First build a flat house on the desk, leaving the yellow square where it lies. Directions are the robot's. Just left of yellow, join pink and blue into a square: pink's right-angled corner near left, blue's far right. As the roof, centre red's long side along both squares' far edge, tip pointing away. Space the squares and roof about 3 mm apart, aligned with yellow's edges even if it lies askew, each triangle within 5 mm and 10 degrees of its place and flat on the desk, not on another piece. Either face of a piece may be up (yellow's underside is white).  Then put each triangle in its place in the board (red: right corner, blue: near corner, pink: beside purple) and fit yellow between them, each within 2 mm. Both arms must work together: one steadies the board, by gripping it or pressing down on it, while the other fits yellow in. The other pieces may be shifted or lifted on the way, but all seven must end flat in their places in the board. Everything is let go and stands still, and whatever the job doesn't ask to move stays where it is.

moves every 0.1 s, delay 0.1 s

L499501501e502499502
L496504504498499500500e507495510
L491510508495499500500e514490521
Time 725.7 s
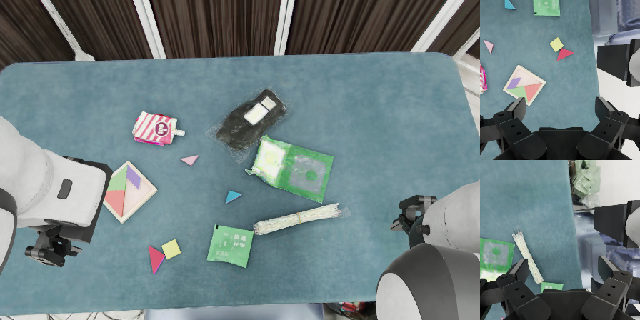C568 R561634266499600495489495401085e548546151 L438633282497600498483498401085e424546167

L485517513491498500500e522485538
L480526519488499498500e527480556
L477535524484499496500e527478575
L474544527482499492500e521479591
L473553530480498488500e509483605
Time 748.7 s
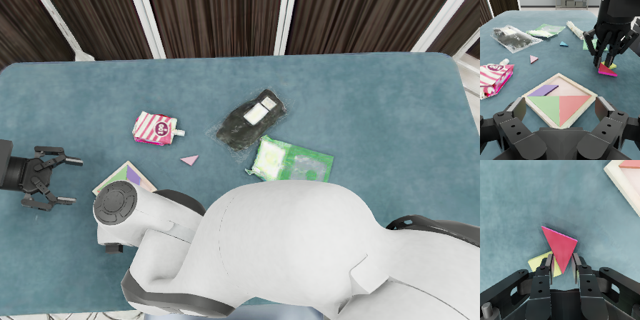C568 R454704286500600500492500600022e532565244 L407687317589545499499499400085e369574235

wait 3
R501499499500499500514
R501499499500499500509
R501499499500499500509
hold
hold
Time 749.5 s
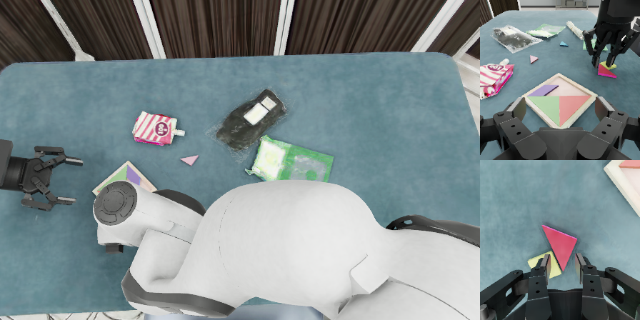C568 R454704286500600500492500600031e532565244 L407687317589545499499499400085e369574235

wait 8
R501494500
R501490500
R505485503500499500500
R510482506499498500500
R521480513499495500500
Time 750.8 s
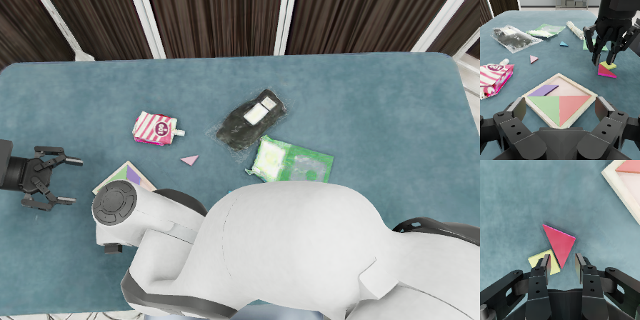C568 R454701287499600501490499599031e533564243 L407687317589545499499499400085e369574235

R531479518498493499500
R528485514498494498500
R531488515497493498500
R532490514497491498500
R531491513497491498500
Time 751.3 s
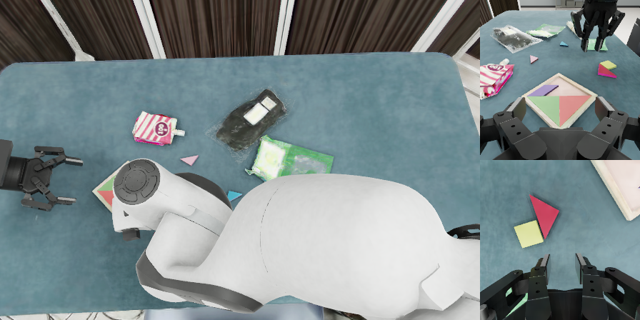C568 R464695294499600503480497598031e540560241 L407687317589545499499499400085e369574235

R535493517497491498505
R537495519497490498505
R534497518497490499500
R535501519496490499500
R534504519496490499500
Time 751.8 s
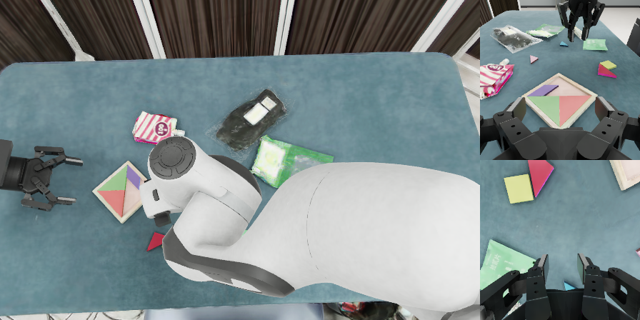C568 R477694303499600503467497594036e547559241 L407687317589545499499499400085e369574235

R531506517496490499500
R526510515497491499500
R521513513497493500500
R516515511497494500500
R513516511497495500500
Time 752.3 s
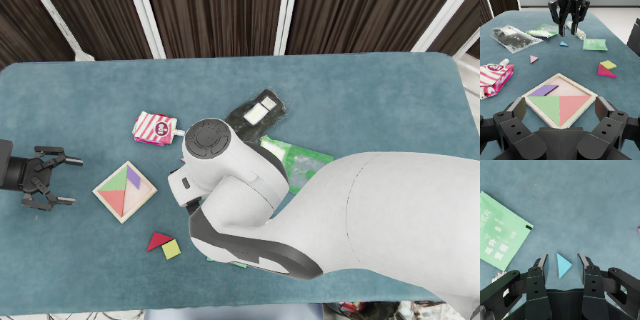C568 R489694309500600502456498590036e552559242 L407687317589545499499499400085e369574235

R509515511498496500500
R504512510498497500500
R501512510
R499513510
R499515510
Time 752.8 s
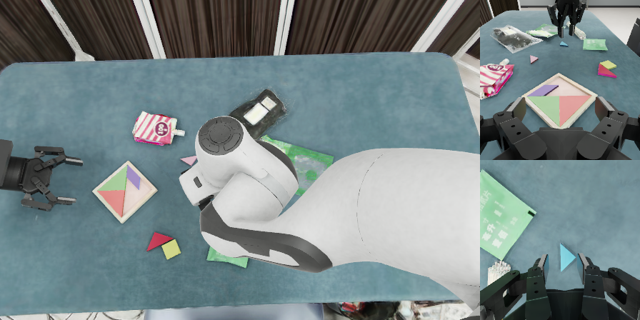C568 R493697310500600501452499587036e554560243 L407687317589545499499499400085e369574235

R499517510499499500500
R499518510
R497516510
R495513510
R494510509
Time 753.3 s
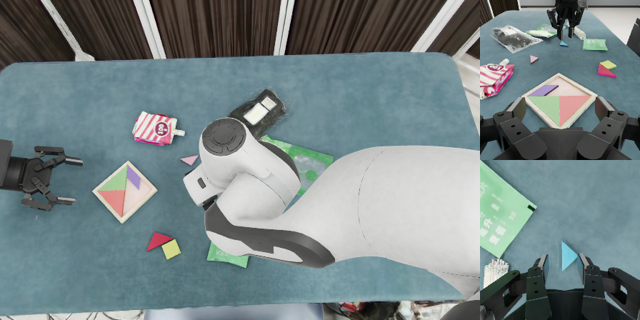C568 R495700310501600500451500587036e555562245 L407687317589545499499499400085e369574235

R494508509
R494507509
R494507508
R495506506
R497504503
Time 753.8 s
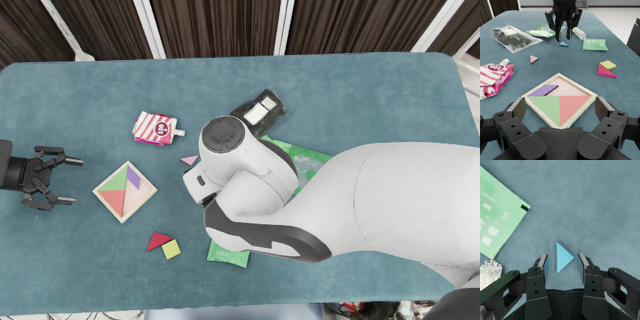C568 R494701312500600500451500587036e555564246 L407687317589545499499499400085e369574235

R499502501
hold
R502498499
R502497499
R502497499
R502497499
R502497499
R502497499
R502497499
R502497499
R501498498
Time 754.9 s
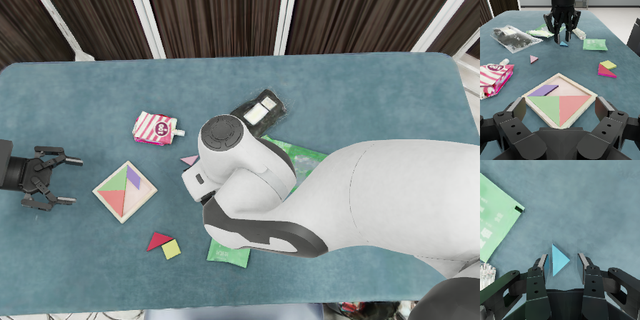C568 R493702313500600500451500587036e554565248 L407687317589545499499499400085e369574235

R501499498
R501500497
R501500496
R501500496
R501500497
hold
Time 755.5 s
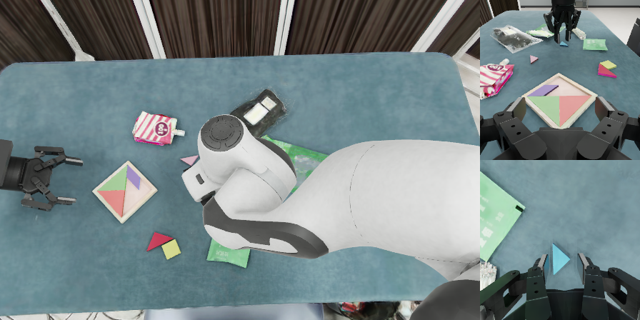C568 R493702313500600500450500587036e554565247 L407687317589545499499499400085e369574235

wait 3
R501501500
R502503500499499500500
R502506500
R502509500
R502508501
R501510501
R501512502
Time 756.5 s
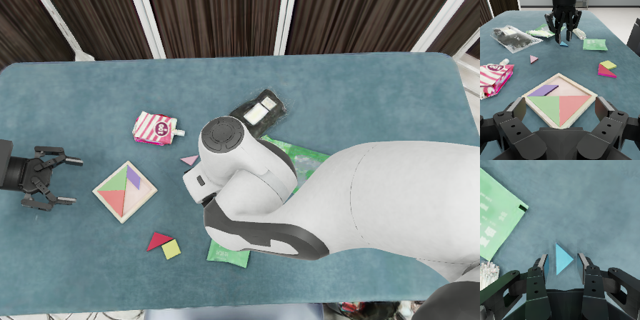C568 R494702312501600500450501587036e554564247 L407687317589545499499499400085e369574235

R500511502
R499511503
R498509503
R498509504
R497508504
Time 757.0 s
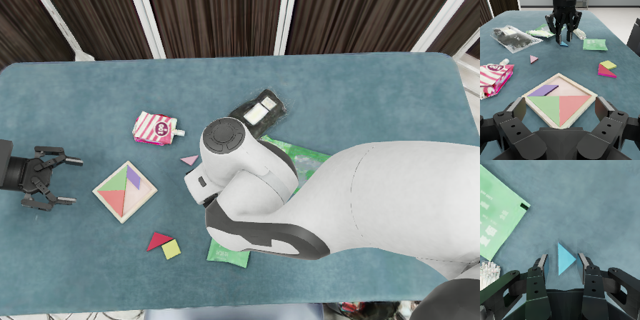C568 R495703312501600499450501587036e554565247 L407687317589545499499499400085e369574235

R497508504
R497507504
R496505505
R496503506
R496502504
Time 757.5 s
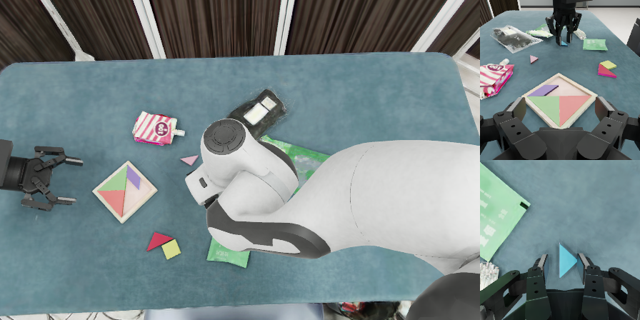C568 R495705312501600499450501586036e555566248 L407687317589545499499499400085e369574235

R497502502
R498502501
hold
hold
hold
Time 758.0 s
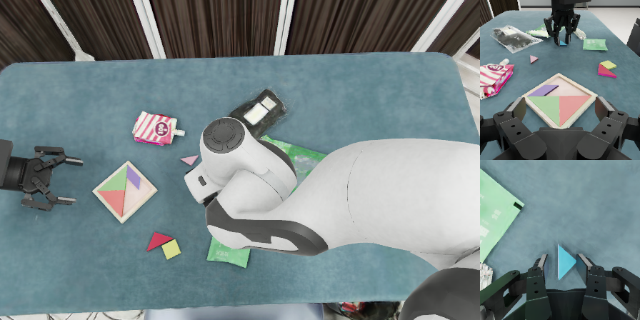C568 R494705313500600499450501586036e554567249 L407687317589545499499499400085e369574235

hold
hold
R500500499500500500464
R500500499500499501464
R501500498500499500467
R502500498500500500476
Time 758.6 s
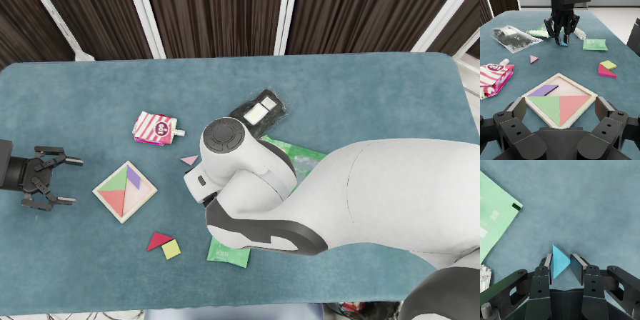C568 R494705313500600500449500586019e554567249 L407687317589545499499499400085e369574235

R502501497500500500485
R502500498500500500495
R502499498500500500495
R502499498500500500495
R502499498
R502499498
R502499498
R502499498
R502499498
R502499498
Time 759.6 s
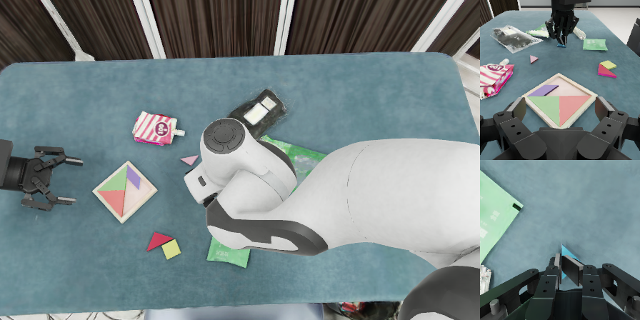C568 R494706313500600500449500586005e554567249 L407687317589545499499499400085e369574235

R502499498
R502499499
hold
hold
hold
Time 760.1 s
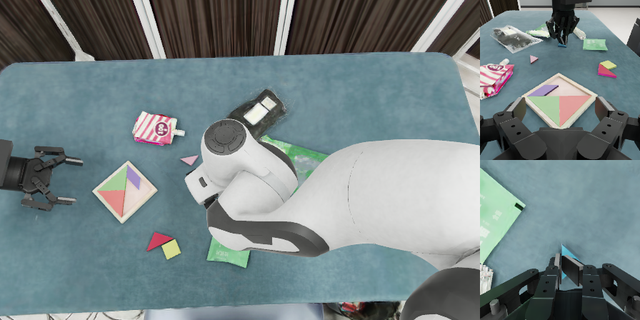C568 R494706312500600500449500586005e554566249 L407687317589545499499499400085e369574235

R500496501
R500492501
R500492501
R499492501
R498493502
R497493502
R498492502500500500531
R499493501500500500531
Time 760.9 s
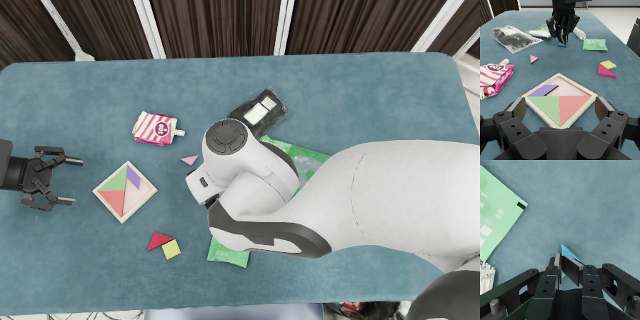C568 R494705312499600500449500586006e555566248 L407687317589545499499499400085e369574235

R500491500499501499529
R501489499499501499520
R501490498498501499511
R501493498
R501496497
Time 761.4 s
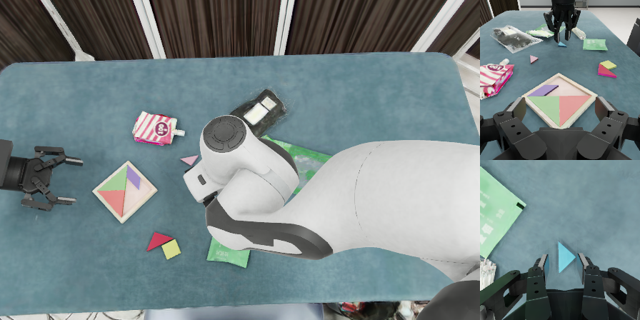C568 R494701313500600501449499586036e555564247 L407687317589545499499499400085e369574235

R501499497
R501500497
R501500497
hold
hold
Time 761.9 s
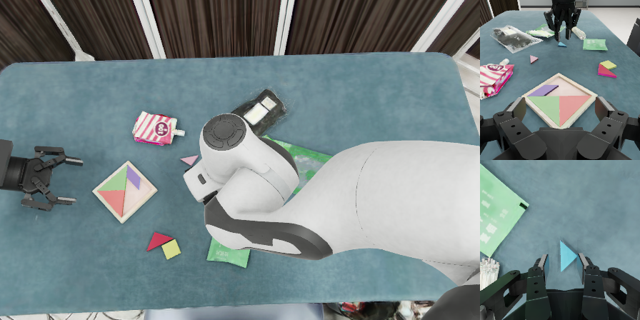C568 R494701313500600500449500586036e555564246 L407687317589545499499499400085e369574235

hold
hold
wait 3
R498500504501499500500
R496499506501498500500
R495499509501497500500
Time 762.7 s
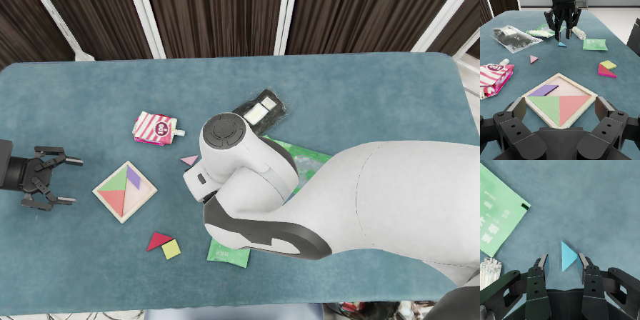C568 R494701312500600499449501586036e555564246 L407687317589545499499499400085e369574235

R495502508
R496506507
R496509505
R496509505
R496509505
R496508505
R496508505
R496508505
R497508505
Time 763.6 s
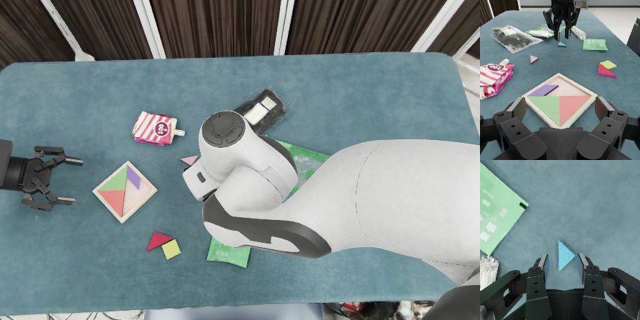C568 R494700313500600500448500585036e555564247 L407687317589545499499499400085e369574235

R498506505
R499504504
R500501503
hold
hold
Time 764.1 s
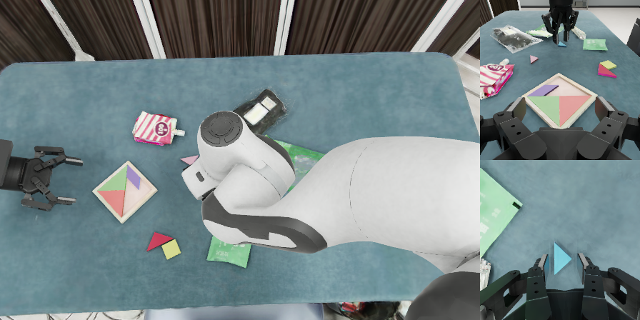C568 R493702315500600500447500585036e555566248 L407687317589545499499499400085e369574235

R500498499
R500498499
R500499498
R501499499
R501499499
R501499499
R501499499
R501500499
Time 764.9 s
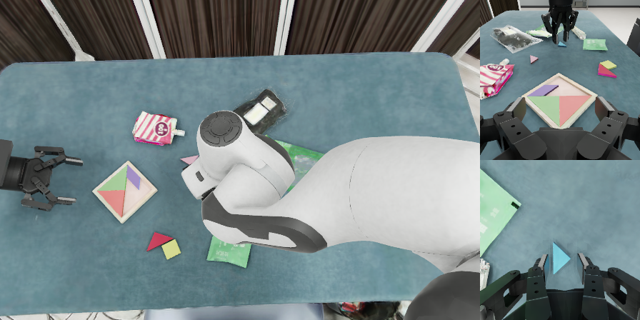C568 R493702315500600500447500585036e554566249 L407687317589545499499499400085e369574235

R501501499
R501504499
R501507499
R501509498
R500510498
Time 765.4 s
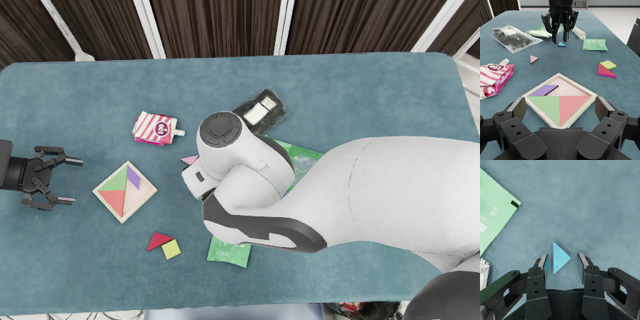C568 R493703315501600500447500585036e554566249 L407687317589545499499499400085e369574235

R499509498
R498508499
R497506499
R497505500
R497505500
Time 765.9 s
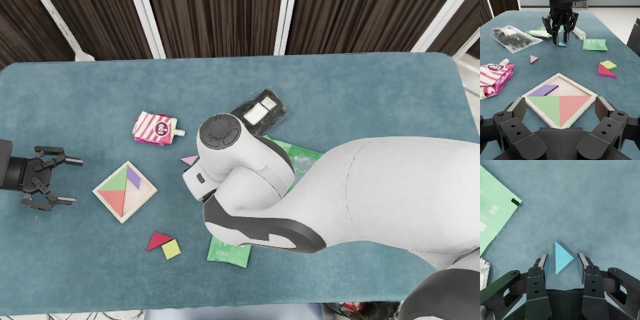C568 R494704315502600500447501585036e554567249 L407687317589545499499499400085e369574235

R497505500
R497505500
R497504501
R497502501
R498501502
R499499502
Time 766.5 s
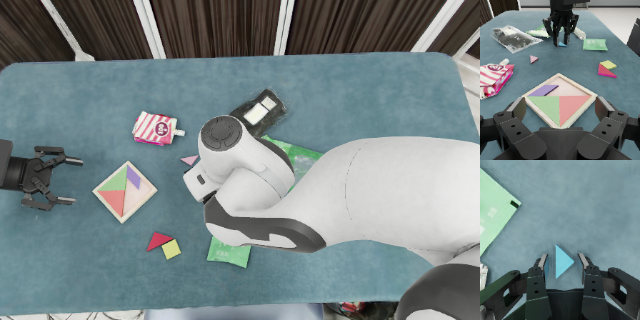C568 R493706314501600500447501585036e554567250 L407687317589545499499499400085e369574235

hold
hold
hold
R500499501500500500464
R500499500500500500464
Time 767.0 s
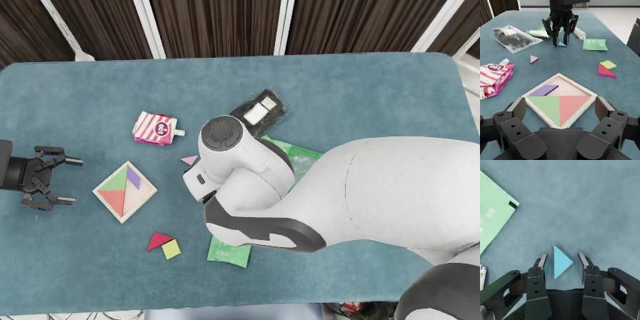C568 R493705315500600500447500585034e554568250 L407687317589545499499499400085e369574235

R500500500500500500467
R500500500499500500477
R500500499499500500478
R500500499499500500478
R500493499499500500478
R500486499
R496479495499502500490
